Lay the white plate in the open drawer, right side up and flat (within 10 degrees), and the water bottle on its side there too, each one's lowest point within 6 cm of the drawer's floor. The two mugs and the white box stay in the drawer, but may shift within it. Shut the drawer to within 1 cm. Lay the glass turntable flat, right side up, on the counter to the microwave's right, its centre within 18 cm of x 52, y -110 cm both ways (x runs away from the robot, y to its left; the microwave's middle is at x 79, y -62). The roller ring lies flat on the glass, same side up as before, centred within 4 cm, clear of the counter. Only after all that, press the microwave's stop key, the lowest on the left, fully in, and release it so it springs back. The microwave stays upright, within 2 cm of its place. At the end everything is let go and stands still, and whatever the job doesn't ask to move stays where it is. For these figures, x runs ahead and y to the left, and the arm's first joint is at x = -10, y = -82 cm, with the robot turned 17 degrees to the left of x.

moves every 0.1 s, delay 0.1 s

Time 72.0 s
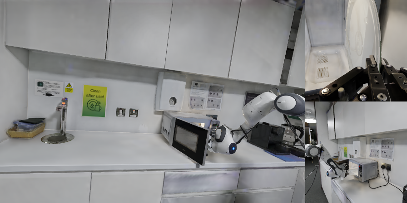C505 R600605544461531587513595472008e675499433

R531485441503498502492
R535485441503500502493
R538484441503502502492
R545483439502505502493
R551484436501508502493
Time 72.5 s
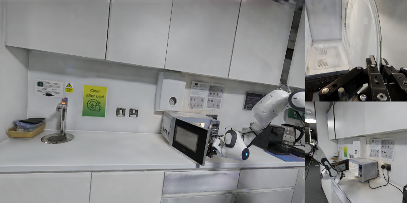C505 R609605527459531586514595472008e680493420

R560483433496510501493
R566483429491511500493
R571479431488512500493
R573475435487513500493
R580474450489515500493
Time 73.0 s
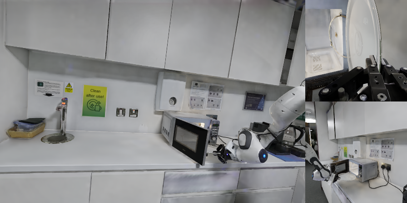C505 R624605509467540585513591462008e688488402

R585475463491517499493
R589477484495519499493
R590479499498520499493
R586481514501520499493
R581484523502520499493
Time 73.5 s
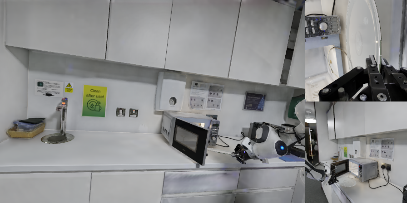C505 R655600499486553584504585447008e697490378

R576486531503519499493
R572488536503518499493
R569488543504518498493
R568490548504517497493
R565494548503516497493
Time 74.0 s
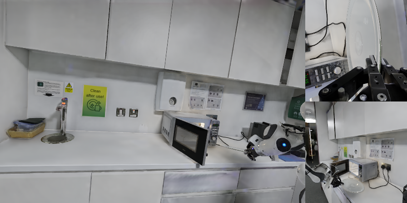C505 R683597511507550586492586450008e696490380

R562499547502514498493
R552507543501511498493
R544514539500508498493
R532521533500505498493
R524525529
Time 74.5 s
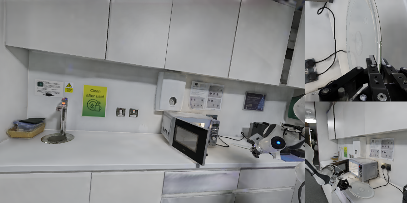C505 R703598526523548585487588454008e696488395

R514525519
R507523511
R503519504
R500516501
R498515499
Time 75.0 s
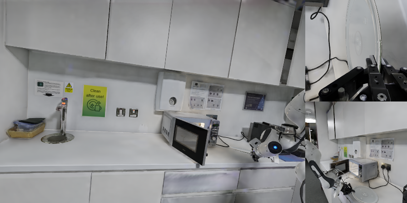C505 R708608531525549584488587453007e696488409

R496519496
R496521494
R496523493
R496519491498500502514
R497515490498500502509
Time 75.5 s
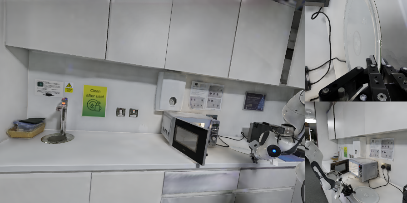C505 R708611533525546585488589455007e696489413

R497510490498500502516
R497506491498500502507
R495506484498500502507
R493506477
R491507471
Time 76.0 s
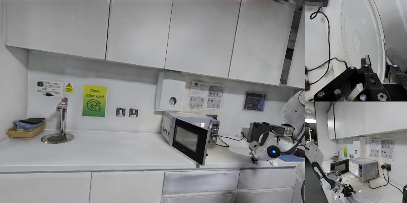C505 R708612533525546585488589455024e696489414

R490506465
R490504462
R491502460
R493502466
R495502472
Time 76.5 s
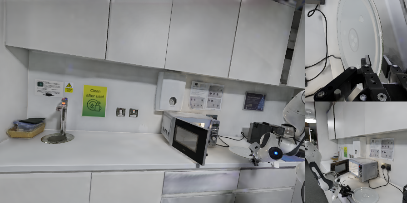C505 R706613527523547585489588454024e696489410

R497503478
R498505480
R498508481498502502500
R498508483
R499505489
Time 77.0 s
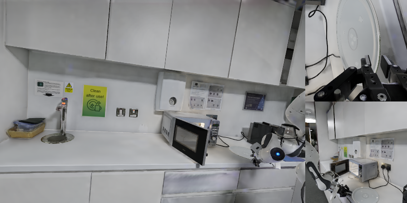C505 R705613523523547585488588454024e696488406

R501502494
R502500499
R502500501
R501500502
R500501502
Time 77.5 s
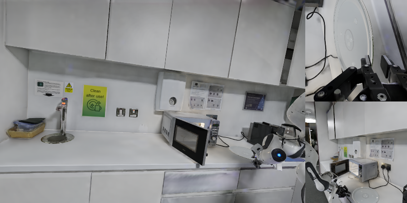C505 R705613520524548584487588454024e696488404

R499501502
R499501502
R500501502
R500501502
R500501502
R500501502
R497485499
R495469496500501501500
R485459495500503506500
R477453494501503509500
R466458497502505514500
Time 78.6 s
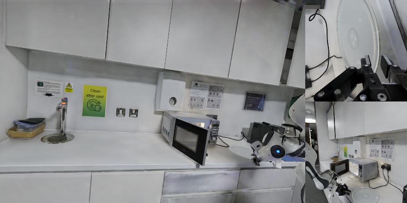C505 R704609521525549584483587454024e696488401

R459467500502506518500
R453479504501508520500
R451487508501509522500
R450493512501509523500
R450497514501510524500
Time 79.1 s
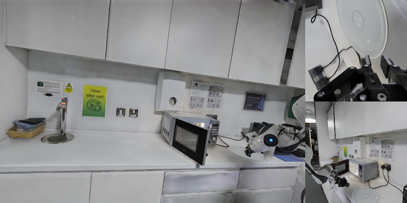C505 R688596522522551583456581462024e696488391

R451501516500510525504
R450504518500510525500
R450506519499510525500
R449507520499511525500
R448508521499511525500
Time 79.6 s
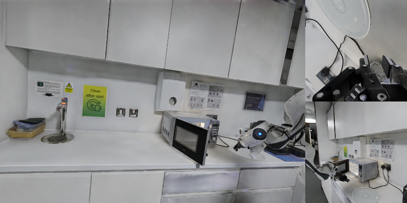C505 R672594526517554583431566471028e694488395

R448508521500511525500
R448509521500511525500
R449509521500511525500
R449509522500511525500
R449508522500511525500
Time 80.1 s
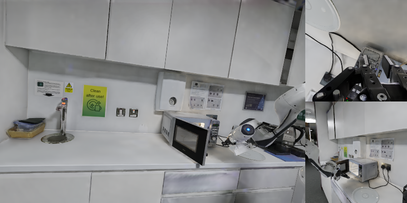C505 R653594533510557581409538485028e691488405

R449508522500512525500
R449508522500512525500
R450509523500512524500
R451510523500511523500
R458515528500510520500
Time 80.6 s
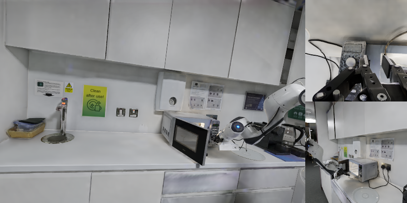C505 R636594538504558581401510498028e687490414

R464520533500509517500
R475525535500506511500
R483528536500504507500
R489522528500501504500
R493516519
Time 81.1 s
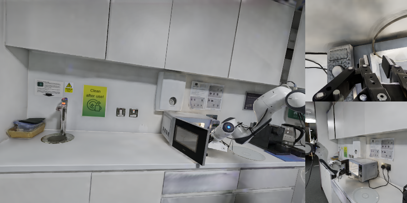C505 R625598547501558581401490508028e682494425

R496509511
R498504507
R499503504
R500503503
R500504503
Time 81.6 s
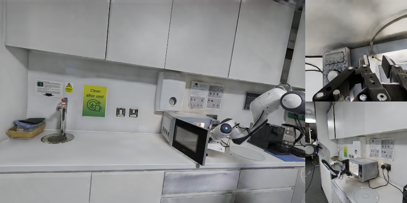C505 R623601551500558581401488509028e681496430

R500504502
R500503502
hold
hold
R498499499
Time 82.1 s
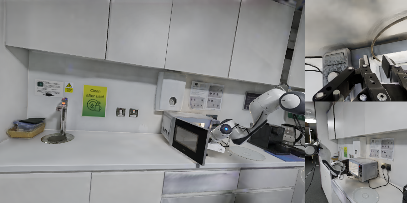C505 R624602552500558581401489509028e681497431

R499499498
hold
hold
hold
hold
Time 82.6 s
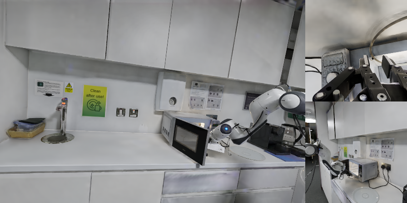C505 R623602552500558581401488508028e681497432

R500506511
R500512523499500499500
R500517530
R499522533
R498523530
R497522525
R496520520
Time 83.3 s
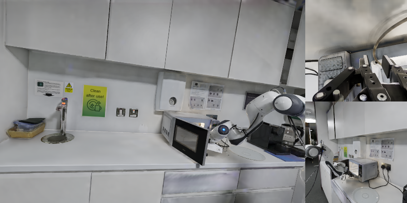C505 R624607560501559581401488509028e680501439

R496518515
R496517512
R497516510
R498512508
R499508506
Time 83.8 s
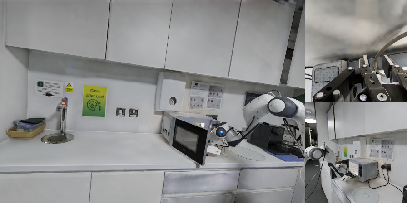C505 R623613564500559581401489508028e678505444

R499504505500501500472
R500502504500501500472
R500501503500501499475
R500502502500500499485
R500502501500500499491
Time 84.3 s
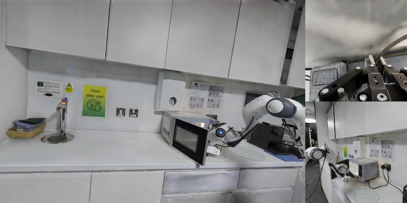C505 R623614566500559581401489508009e678506446

R500502500500500499491
R499502500500500499491
R499502499
R499503499
R500503499
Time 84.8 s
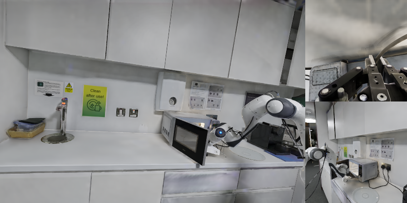C505 R623614566500559581401489508009e678506446

R500503499
R500495499
R500488499
R500480495
R501472491
R503466484
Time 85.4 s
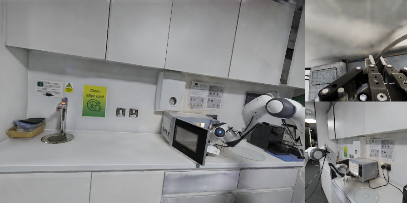C505 R622613566501559580401489509009e678506445

R505462477
R507469477
R508476480
R508483485
R507488488
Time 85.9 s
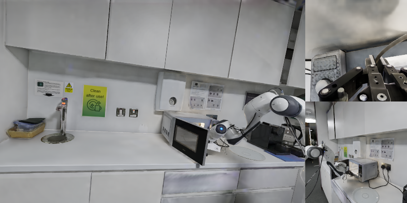C505 R622606563500559581401489509009e679502441

R506490490
R506490491
R505489492
R504491494
R503494497
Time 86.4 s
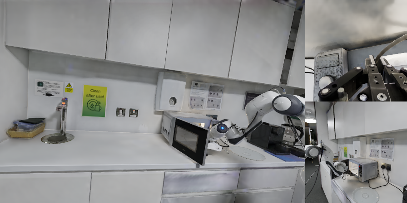C505 R623604561501559581401489508009e679501438

R503499499
R502502501
R500503502
R498503502
R497502502
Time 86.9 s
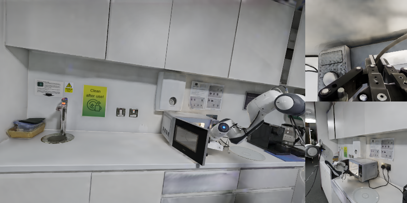C505 R624603560501559581401490509009e680500437

R497502502
R498502502
R498502503
R499502503
R499502503
R499501503
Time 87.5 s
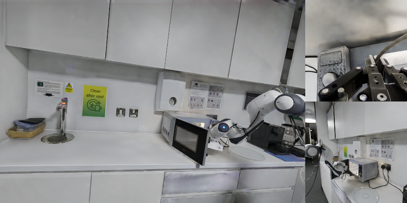C505 R624603559501559581401490508009e680500437

R498500503
R498499503
R498499502
hold
hold
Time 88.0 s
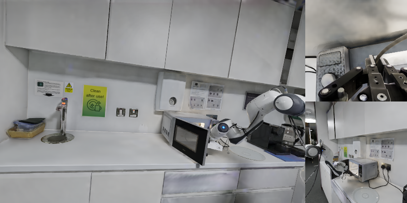C505 R624604560500559581401489508009e680500437

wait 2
R505496483
R510491466
R525489449
R541485436500501500491
R561484435500503501491
R575486438500504501491
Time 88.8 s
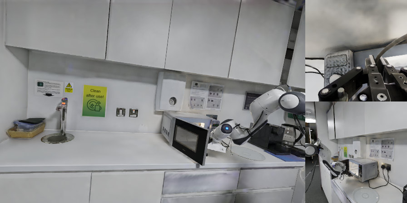C505 R628604551500560580401491508009e682496431

R585488446499506501491
R588491452497508501491
R588493461495512502491
R587494468494514502491
R586496477492516502491
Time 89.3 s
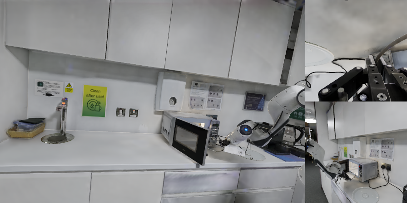C505 R657602538508564577402492517009e690490415

R584497483490518501491
R583498489489518502491
R581500494489518502491
R580502499489517503491
R579504502489517503491
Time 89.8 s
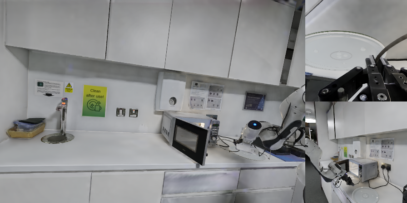C505 R690602537525573564409495541009e695489410

R577507507489516503491
R576511513490516503491
R569514516491514503491
R562517518491513502491
R550522514493509502491
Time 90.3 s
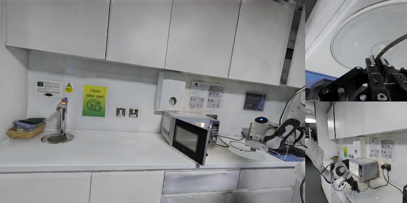C505 R718604540533581549419497559009e699490415

R541526511494507501491
R527526506496505501491
R517523504498503501491
R507519503
R503516502
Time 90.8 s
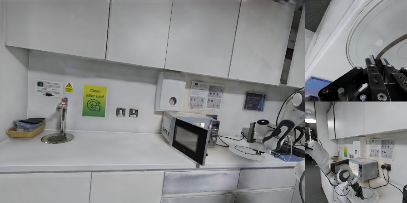C505 R731612543535584541424501565009e701493425

R502510502
R502505501
R502501501502501500514
R502499501502502500513
R502499500502502500513
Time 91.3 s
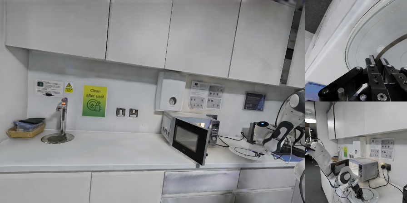C505 R731616544535585540423501564013e701494428

hold
hold
hold
hold
R497501500
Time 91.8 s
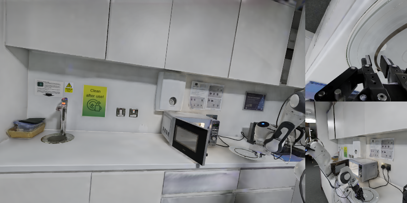C505 R732615544535584541425500566022e701494428

R497501500
R498500499
hold
hold
hold
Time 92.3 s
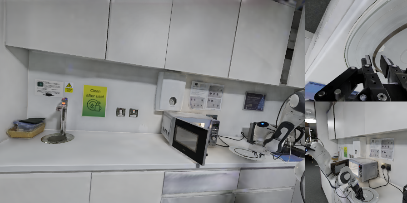C505 R732615544535584541425500566022e701494428

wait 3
R498485499
R497470500
R486459501500498499494
R476453501500496498494
R458456501502494498486
R445463501502493498491
R435472500503491497489
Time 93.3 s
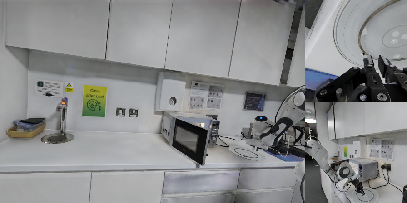C505 R726604547535582545423498564016e700491422

R431477500505490496500
R430480501507489496495
R432481502508488495500
R433481504508487495500
R433480506509487495500
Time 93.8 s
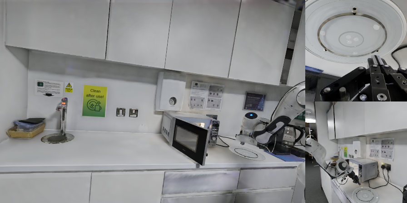C505 R696595550529577557413497549002e695490417

R432479509510487495500
R431478512511486495500
R430479514511486495498
R430480515511486494498
R433482516510487494498
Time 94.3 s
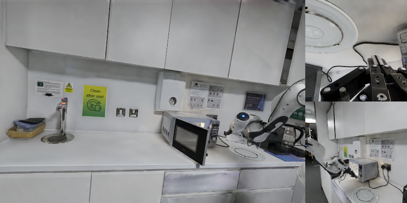C505 R672590552521568570405497532002e692490415

R436485518510488495498
R447489517508490496498
R457492516507492497498
R474495514505495498498
R486497511503498498498
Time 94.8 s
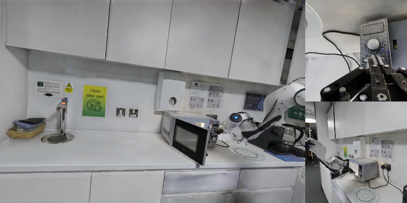C505 R648584555512559580401499515002e689491418

R495498509
R498498507
R498498506
R498498505
R498499504
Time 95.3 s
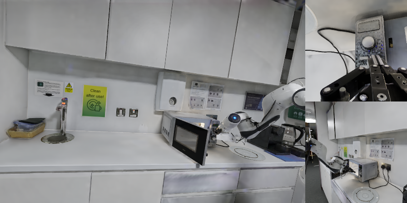C505 R646583556511557581401500514002e688491420

R498500503
R499501502
hold
hold
hold
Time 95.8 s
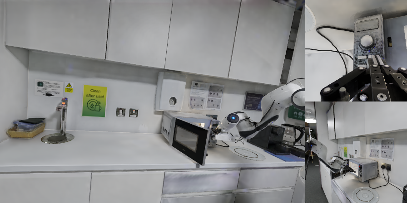C505 R645583557512557582401501514002e687492421

hold
R502499500
hold
hold
hold
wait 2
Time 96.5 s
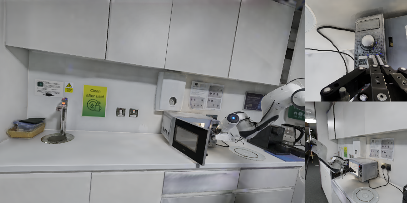C505 R646583558512557581401501514002e687492421

R501506508
R503513517
R504519525
R504524531
R501521529
R498516525
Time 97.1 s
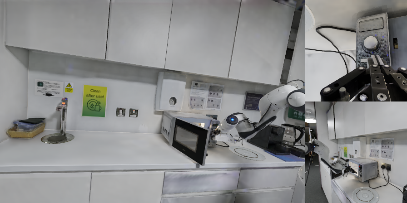C505 R647587563513556582401501515002e687493426

R496510520
R495505516
R495503513
R496503512
R496503511
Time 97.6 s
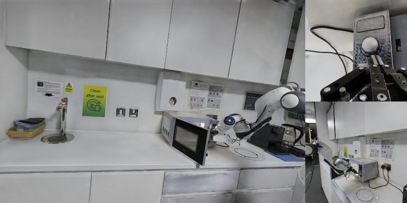C505 R647590569513556582401501515002e686496432

R497504511
R497504508
R498504506
R498504505
R498504505
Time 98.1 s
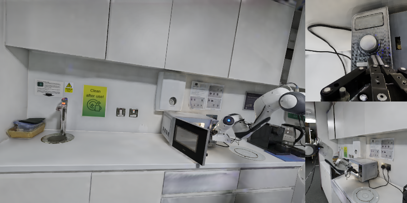C505 R646589571513556582401500515002e686497433

R498504505
R498504505
R498503505
R498503505
R498503505
R498503505
